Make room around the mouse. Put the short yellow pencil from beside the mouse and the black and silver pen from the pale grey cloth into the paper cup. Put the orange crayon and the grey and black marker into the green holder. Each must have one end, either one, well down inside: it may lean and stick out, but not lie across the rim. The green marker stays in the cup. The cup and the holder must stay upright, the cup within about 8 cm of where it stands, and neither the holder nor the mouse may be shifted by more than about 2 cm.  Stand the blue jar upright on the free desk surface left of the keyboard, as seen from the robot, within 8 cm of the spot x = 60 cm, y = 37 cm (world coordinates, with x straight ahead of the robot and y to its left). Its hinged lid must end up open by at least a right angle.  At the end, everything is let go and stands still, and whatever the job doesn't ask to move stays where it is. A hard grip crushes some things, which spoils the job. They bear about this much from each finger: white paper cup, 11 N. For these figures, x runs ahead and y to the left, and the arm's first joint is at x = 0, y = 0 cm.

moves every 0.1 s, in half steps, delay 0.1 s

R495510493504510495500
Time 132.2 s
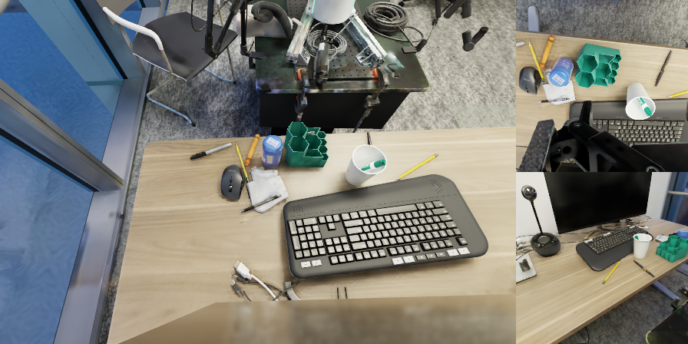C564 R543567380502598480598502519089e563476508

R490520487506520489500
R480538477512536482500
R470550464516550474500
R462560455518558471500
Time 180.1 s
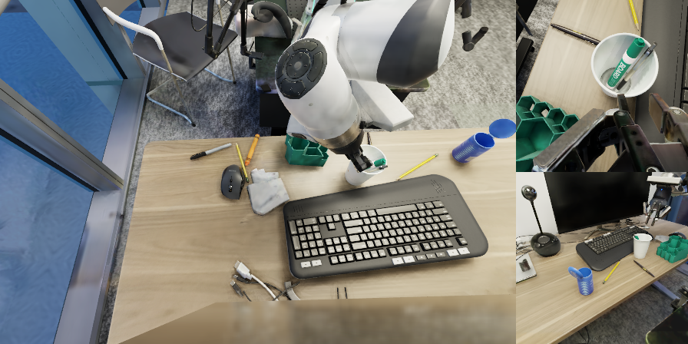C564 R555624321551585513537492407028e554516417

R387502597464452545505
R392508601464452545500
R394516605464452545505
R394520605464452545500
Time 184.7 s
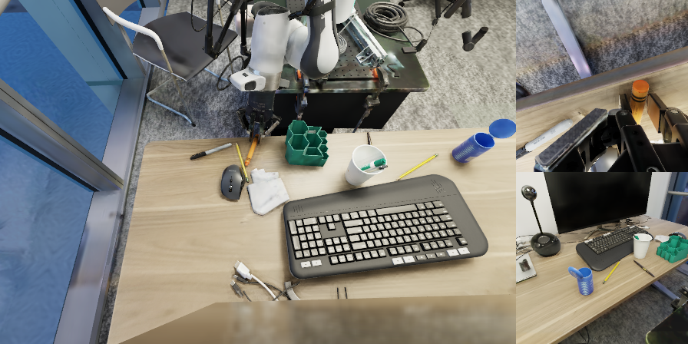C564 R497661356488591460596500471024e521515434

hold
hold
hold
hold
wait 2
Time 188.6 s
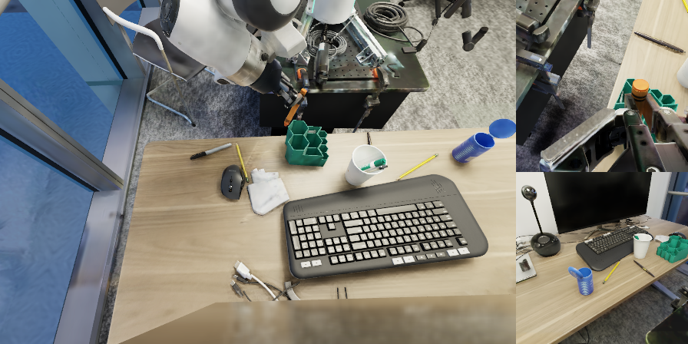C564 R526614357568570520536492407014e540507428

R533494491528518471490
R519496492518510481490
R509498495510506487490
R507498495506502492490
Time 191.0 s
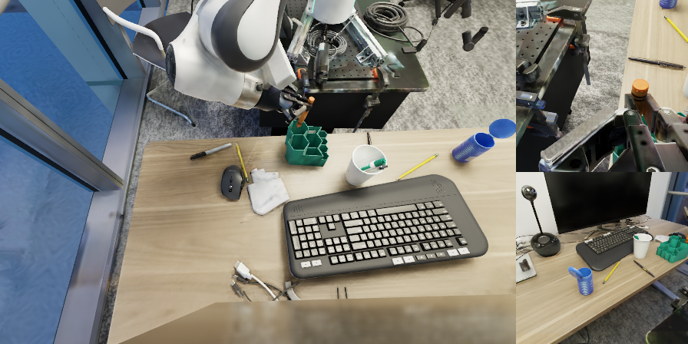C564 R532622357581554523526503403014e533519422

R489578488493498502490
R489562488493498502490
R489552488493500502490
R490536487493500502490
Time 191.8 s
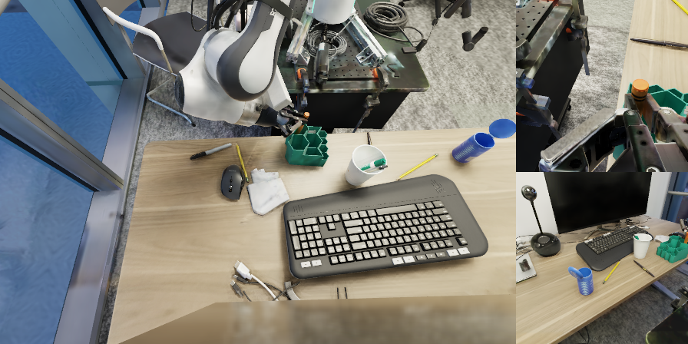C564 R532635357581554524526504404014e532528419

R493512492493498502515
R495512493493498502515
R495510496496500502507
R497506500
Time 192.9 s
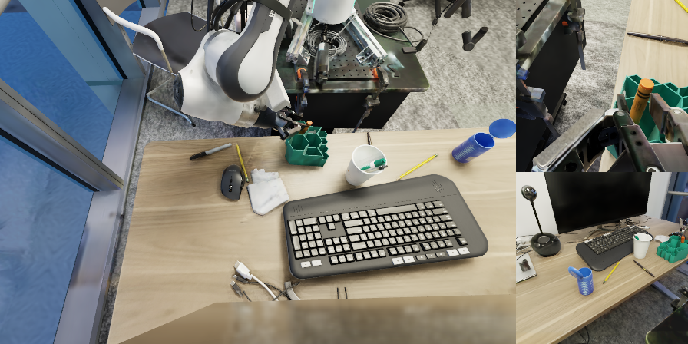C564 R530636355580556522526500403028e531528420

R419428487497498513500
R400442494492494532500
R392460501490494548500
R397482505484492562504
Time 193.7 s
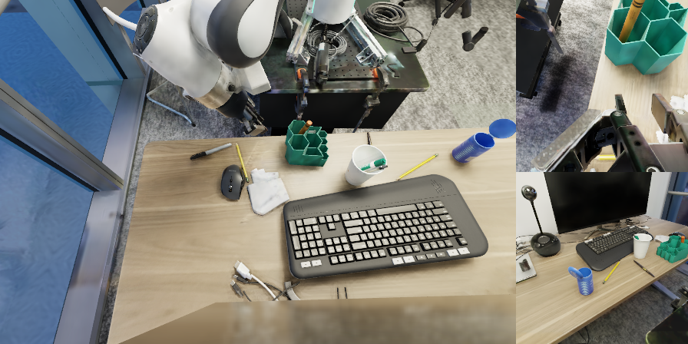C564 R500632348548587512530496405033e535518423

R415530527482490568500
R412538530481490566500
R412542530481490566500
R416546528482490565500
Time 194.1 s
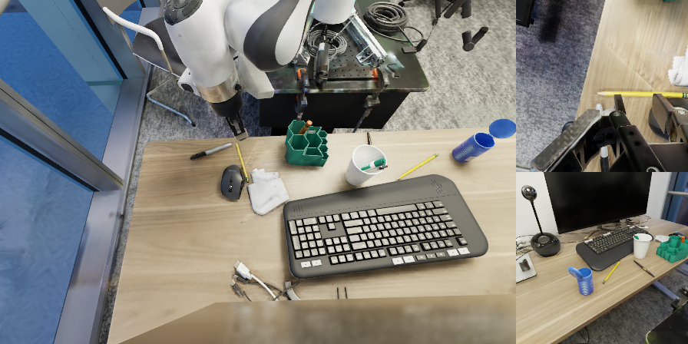C564 R485639347514599501534497406034e543512423

R420550526484490562500
R437542521489492550500
R448536517492492539500
R466520511497494526500
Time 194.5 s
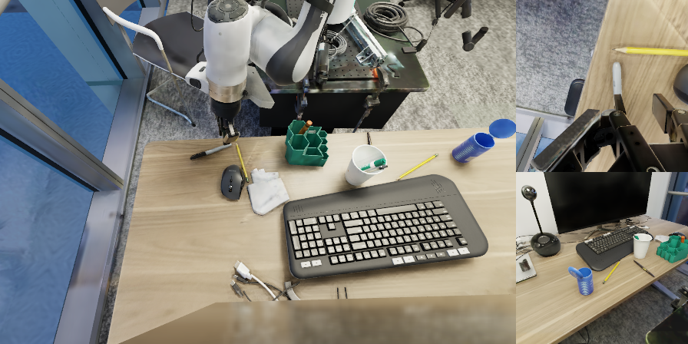C564 R474648349485598491537498407034e547513420

R478504508500496516500
R488494506501496508500
R493488505502496504500
R495488506
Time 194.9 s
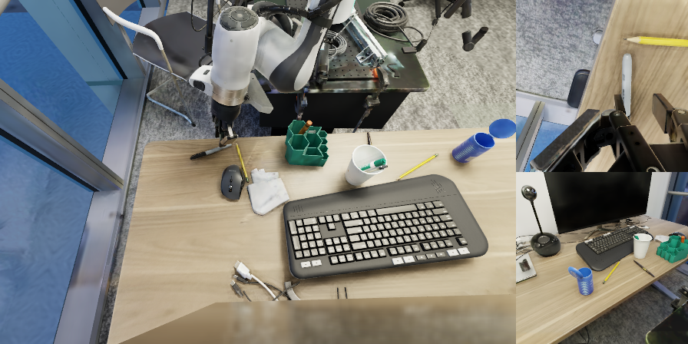C564 R471651349478597489538499408034e548516419

R497490508
R498490506
R502492504
R505494504
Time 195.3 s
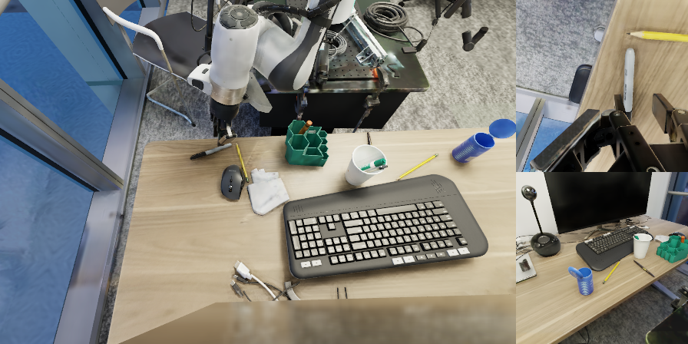C564 R469650349476597490539500408034e549515418

R506496505
R505498504
R505496504
R503496502
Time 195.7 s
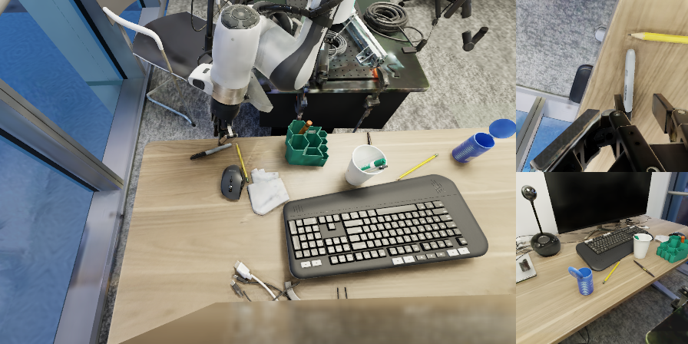C564 R470650350476597490540500408034e549515418

hold
hold
hold
hold
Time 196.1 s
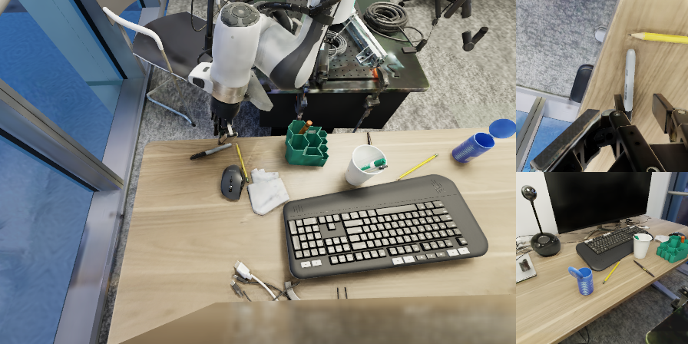C564 R470649350476597490540500408034e549515419

hold
R502518501
R504534501500498500500
R504550501
R501562498500496500500
R494562495
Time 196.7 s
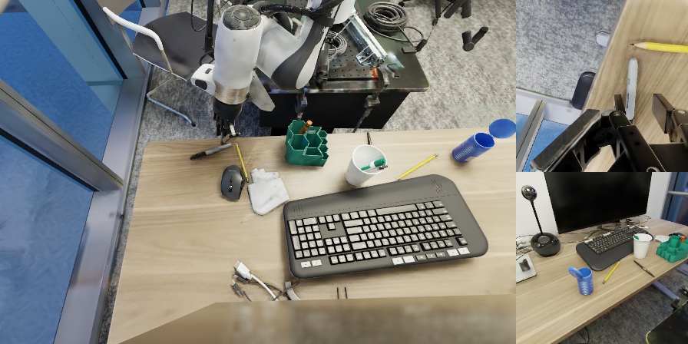C564 R472652351478597491541501409034e549515419

R486556492
R481546485495500503500
R482538481495500503500
R482532478493500505500
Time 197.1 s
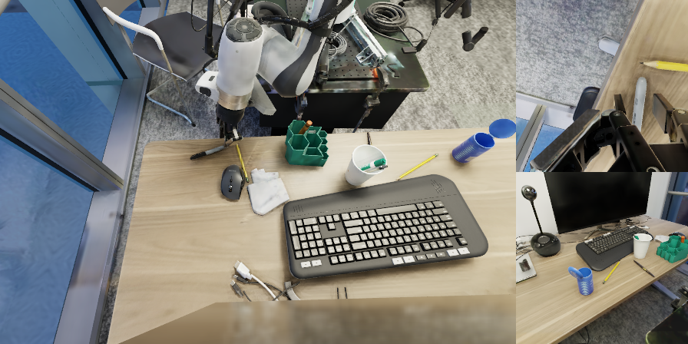C564 R473658353478597492542502409034e548518417

R482530478493502505500
R483530479495502503500
R485528480493502502500
R485526480493502502500
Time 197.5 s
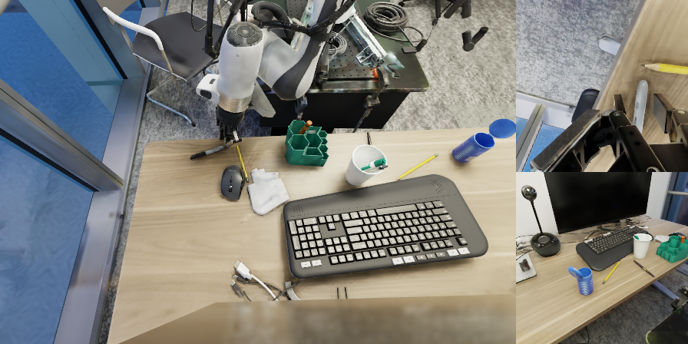C564 R473659353478597492542503409034e548520417

R484522482493502502500
R482520481493502502500
R482518481495502503500
R485518480495502503488
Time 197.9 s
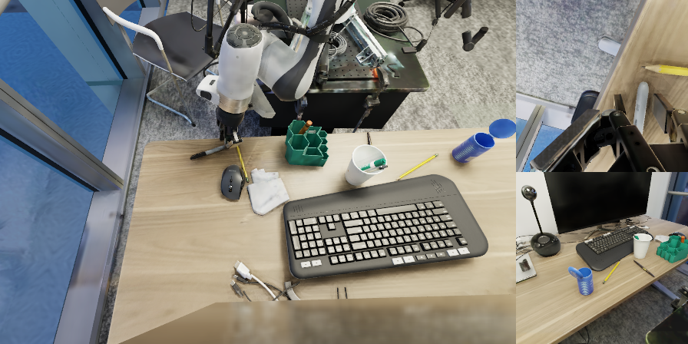C564 R472660353478597492542502409034e547520416

R487518484495502503488
R492514488496502502468
R495508493497500500477
R498504499500500500479
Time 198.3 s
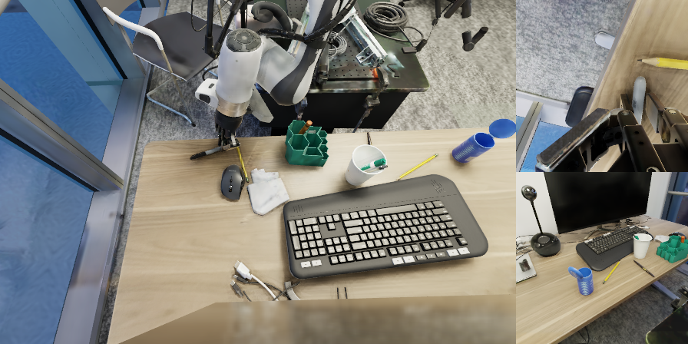C564 R471662350476597490541500409017e546523416

R502504504501500498488
R503484505501500498490
R506462505502500497490
R523426503505504481490
R540392501509508466490
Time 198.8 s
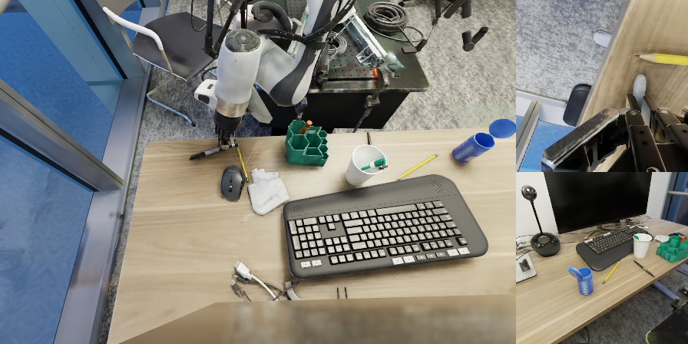C564 R470661349477597489541500409010e546522416

R560364502513512449490
R573348502513516439490
R584352503514518434490
R592364504515520433490
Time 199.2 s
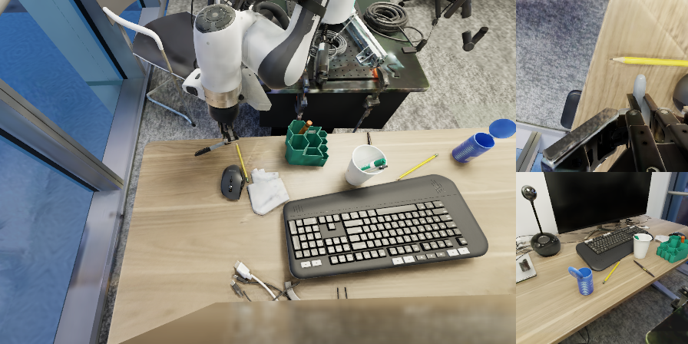C564 R477647348499600495536496407010e544514421

R598382502516520431490
R602394500518520432490
R604406498519520434490
R605414496521520432490
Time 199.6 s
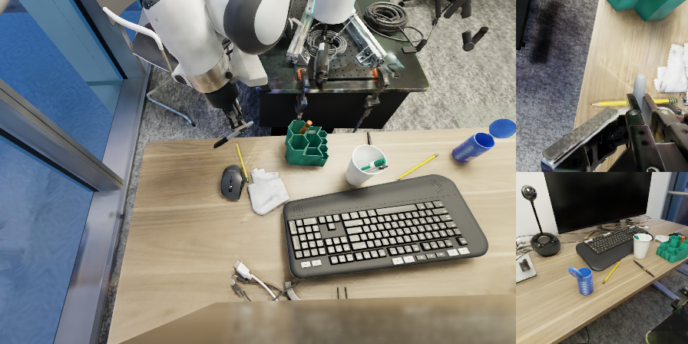C564 R491630347534594500527490404010e538510426

R607424493522520433490
R607434491524520435490
R611446491524518435490
R616452490525518436490
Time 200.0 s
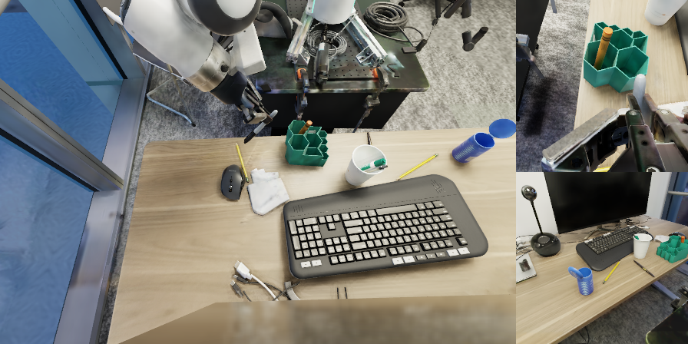C564 R508619345564576501514489402010e532513427

R614458491526516439490
R611462491526514441490
R589468497523510452490
R570472502521508463490
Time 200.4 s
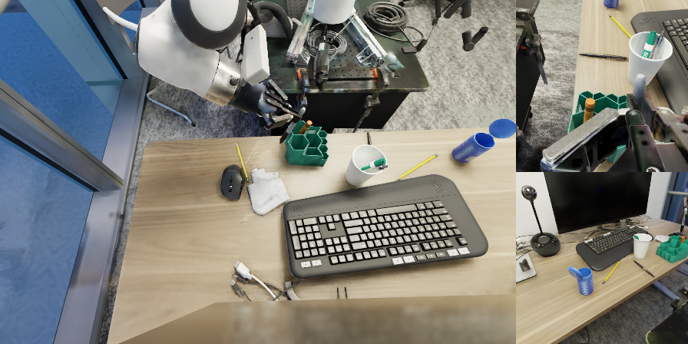C564 R525614341585552499504492400010e528519426

R541478507517504478490
R523480510514502488490
R510480513515500494490
R507480513515500497490
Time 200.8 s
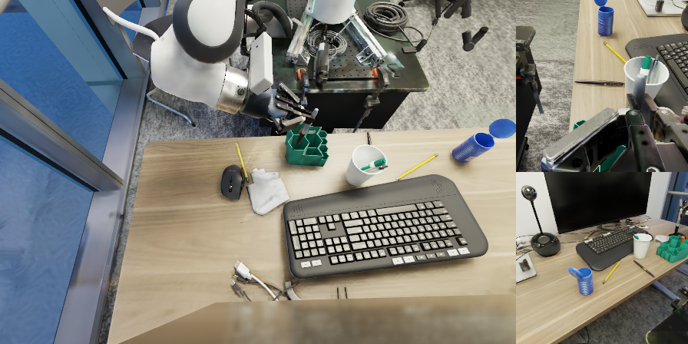C564 R531613340591542498501494400010e526522425

R507482513514500498490
R507484513514500498490
R506488512511500499490
R504492511507498501490
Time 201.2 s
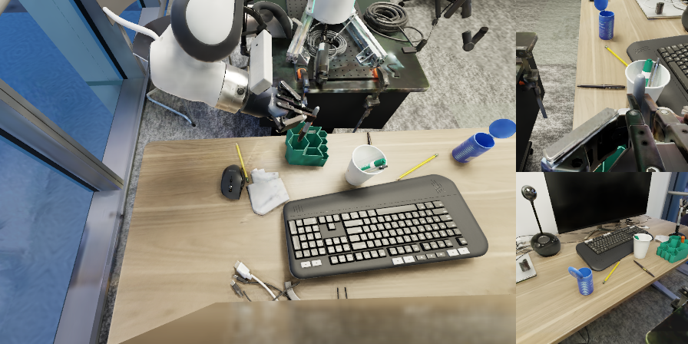C564 R532611341592540499500498400010e526522425

R501494508
R499498507
R499500507
R499500507
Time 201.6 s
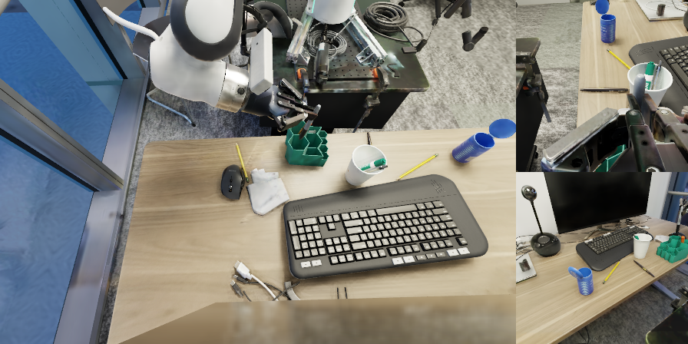C564 R532610341592540500500500400010e526522425

R499500504
R499500504
R502502504
R503502502
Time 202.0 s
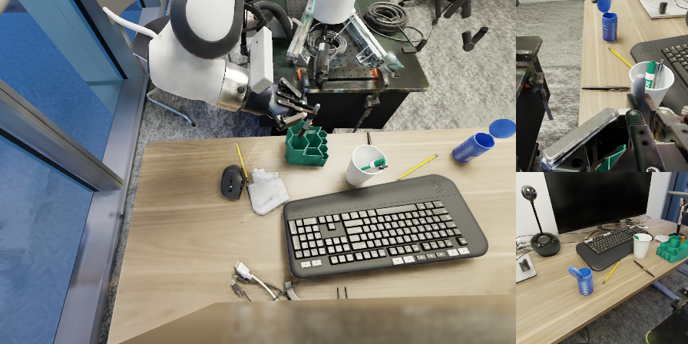C564 R532610342591541501501500400010e526522425

R503502502
hold
hold
hold
hold
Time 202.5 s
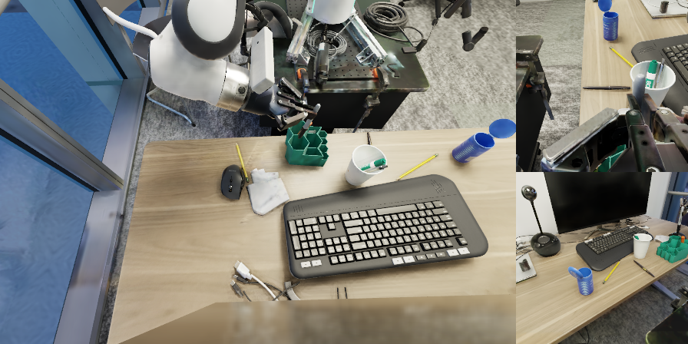C564 R532610342591541501501501400010e527522425

hold
hold
hold
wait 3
R498518499
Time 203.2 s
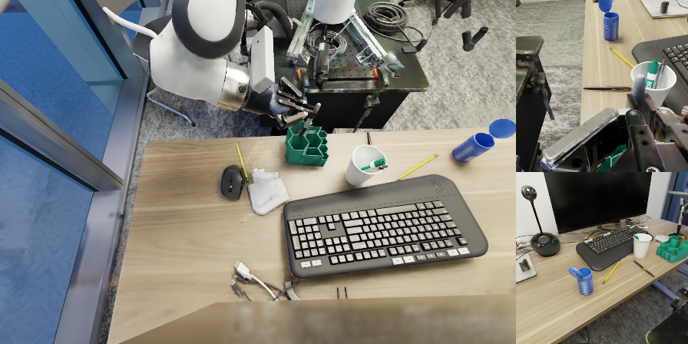C564 R532610342591541501501501400010e527521425

R498534499
R496562499
R494586495
R492602494
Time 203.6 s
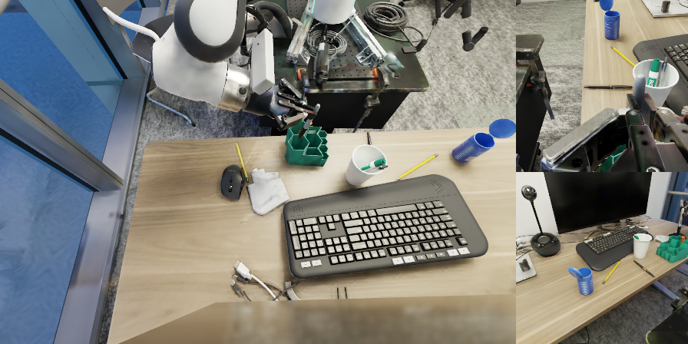C564 R532613343591541501501500400010e526522425

R492610491
R490598487
R488586483
R488568480
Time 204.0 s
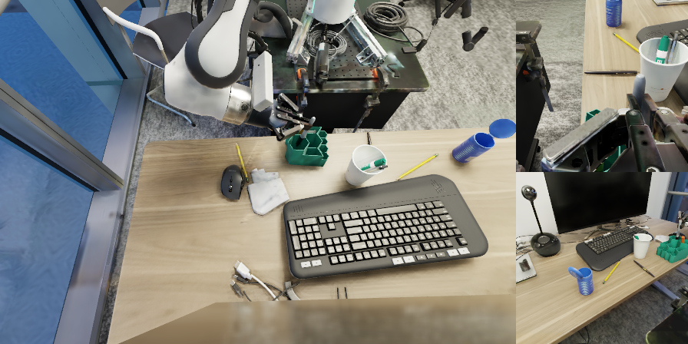C564 R533626345591540501501501400010e525529423

R486558479
R488542480
R489530481
R489520481
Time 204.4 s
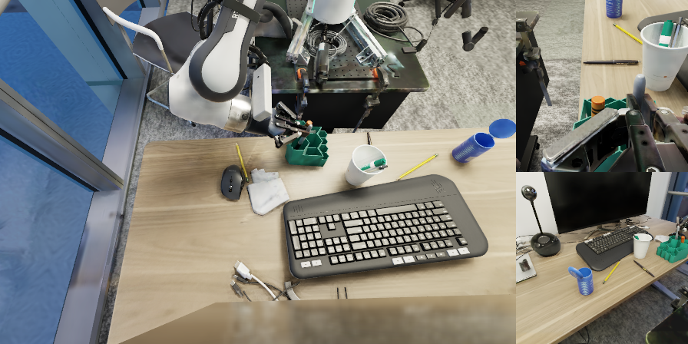C564 R532633344591541502501501400010e524534421

R489516481
R490514484498502499516
R491516485498502499516
R493514487498502499516
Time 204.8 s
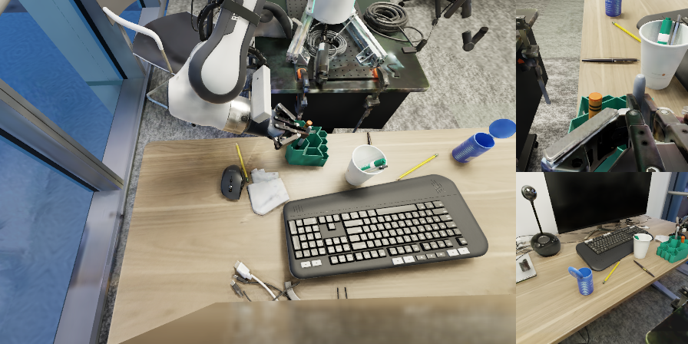C564 R532633344591541502501501400014e524535421

R496510489500502497508
R499504492
R499500494
R501496498
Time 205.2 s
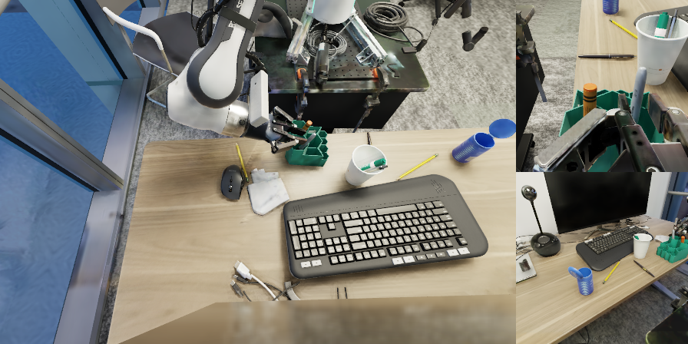C564 R531636342591540501501500400026e523538421

R503494500
R503492502
R503494502
R502496504
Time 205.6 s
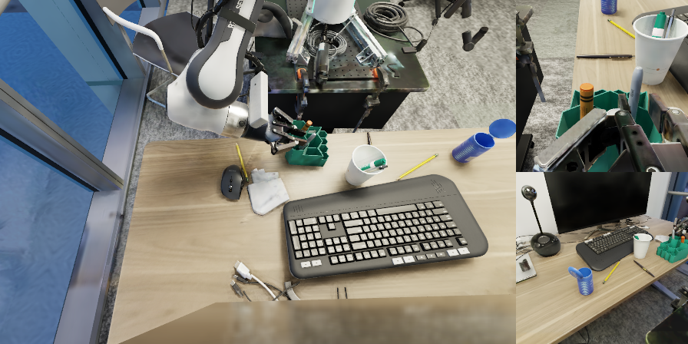C564 R531636341592540500500500400026e523539421

R502496504
R502496504
R502496504
R502496504
R502496504
R500496503
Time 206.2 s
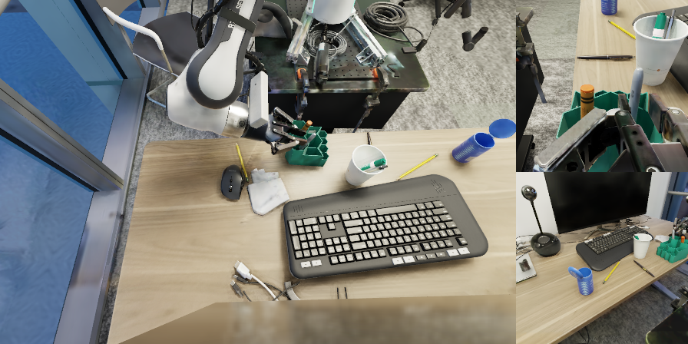C564 R531635342592540501500500400026e523539421

R500498503
hold
hold
hold
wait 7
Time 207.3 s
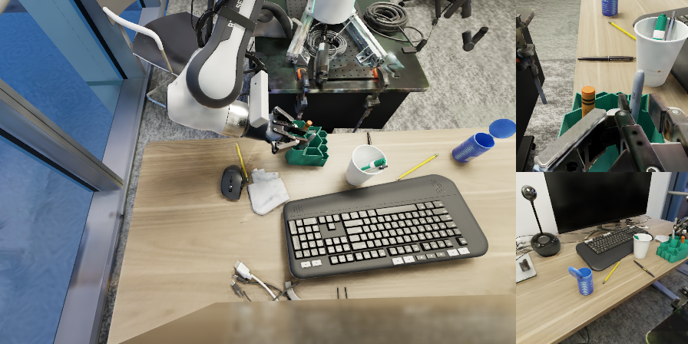C564 R531635342592540501500501400026e523538421

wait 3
R483486499
R464472500
R436454500503508505500
R412444499505516509500
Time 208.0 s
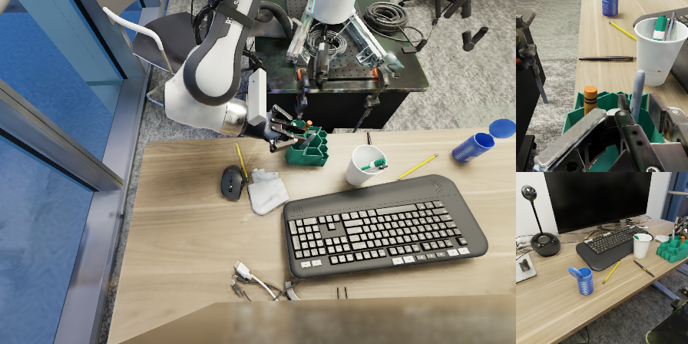C564 R529633342592540500500501400026e522537422

R410458500512532517500
R419474502518546522500
R433496501520556526500
R448506502522562527500
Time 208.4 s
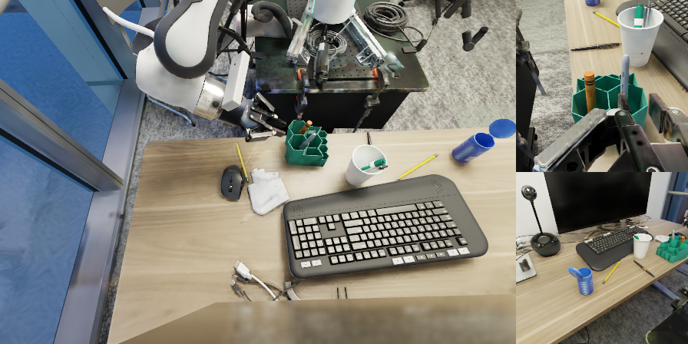C564 R514628343587549489484506401026e521530425

R455516505522564530500
R458520508524564531500
R460524509525564533505
R457528509525564533505
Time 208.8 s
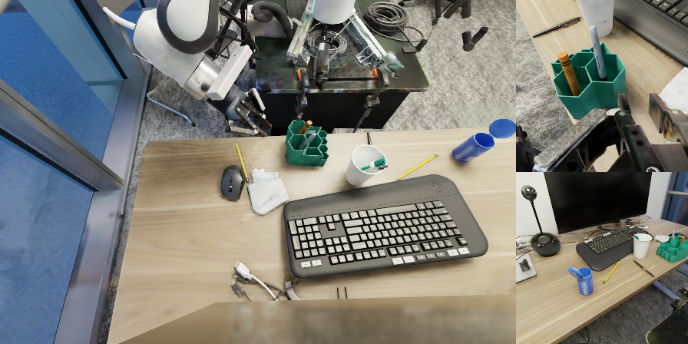C564 R504630343572563471454511412026e526516429

R454534510524564531500
R453540508524564531500
R450548509522564530500
R447554506522564530500
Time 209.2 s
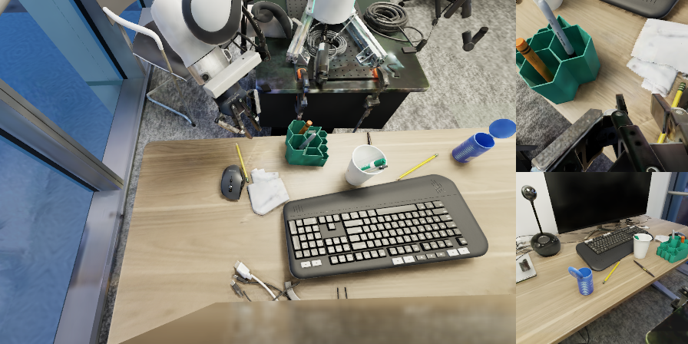C564 R496636345549578460427511433031e533508430

R448558505522562530500
R448560502520558529500
R458550498517546524500
R465544493514536518500
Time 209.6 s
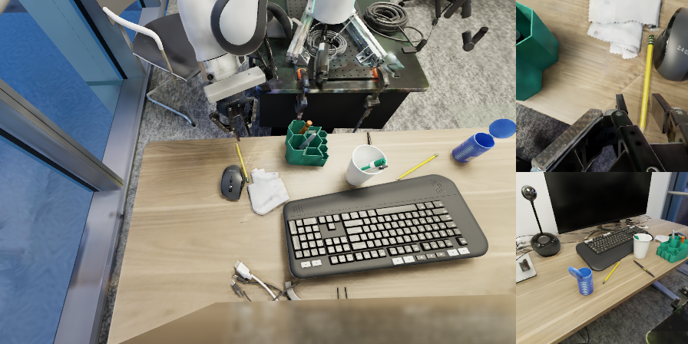C564 R488644348524588458409505459031e539507428

R473534489507524513500
R481524485502514507500
R487518484499508504500
R488512483
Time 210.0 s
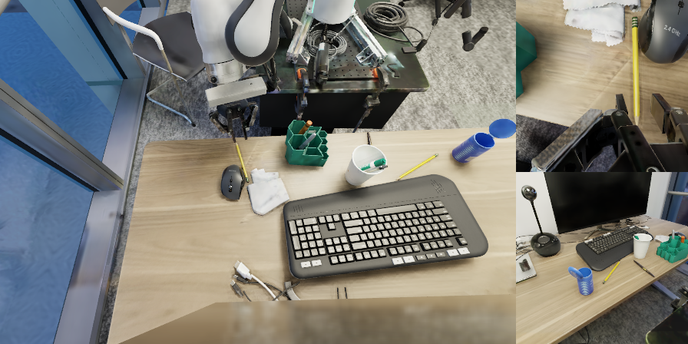C564 R485648349514591460405502470031e542508426

R491510483
R492512481
R495512481
R496510482
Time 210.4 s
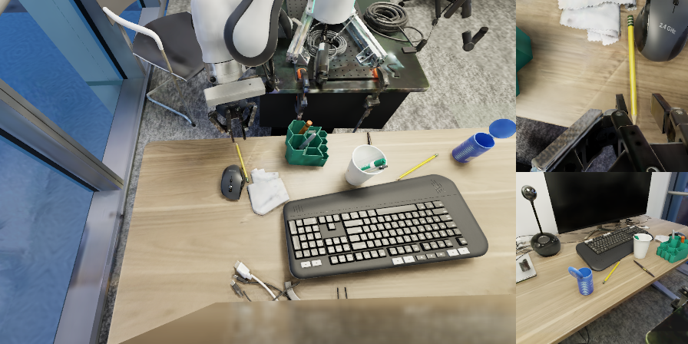C564 R485648348513591460404501472031e542509425

R498508486
R497504490
R498500496
hold
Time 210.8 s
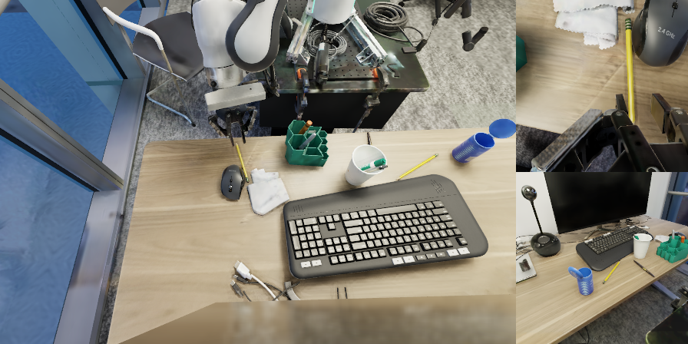C564 R484649346512591460404500471031e542510424

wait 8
R503498502
R504498501
R504498501
R503496500
R502496501
R502496501
hold
hold
hold
